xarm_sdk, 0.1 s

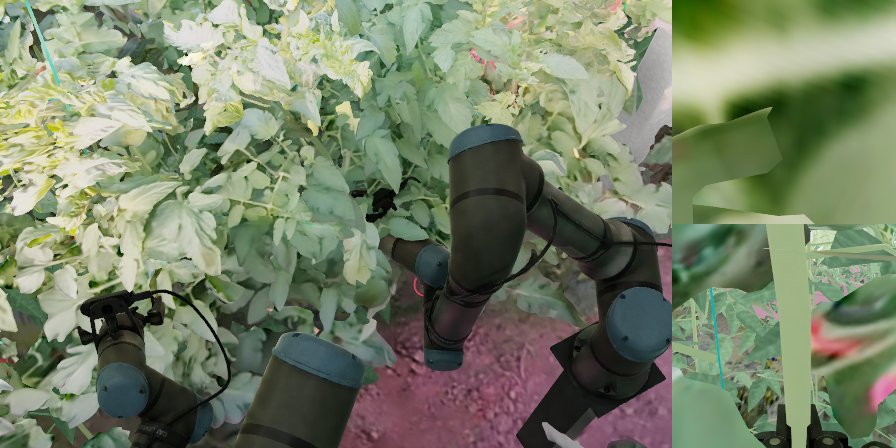R 551 -62 690, 92 24 -31, 26 -97 2, 11. L 488 410 792, 79 -16 -59, -20 -98 0, 87. Camera -238 353 2193, 43 -23 -88, -47 -88 0
right.set_servo_cartesian([550.9, -61.7, 690.3, 175.5, -72.0, 19.2])
right.set_gripper_position(102)
left.set_servo_cartesian([487.6, 409.7, 792.4, 179.8, -53.9, -11.5])
left.set_gripper_position(847)

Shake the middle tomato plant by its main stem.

right.set_servo_cartesian([583.9, -60.6, 694.1, 176.3, -72.2, 18.5])
right.set_gripper_position(2)
left.set_servo_cartesian([487.3, 409.6, 792.2, 179.8, -53.9, -11.4])
left.set_gripper_position(846)
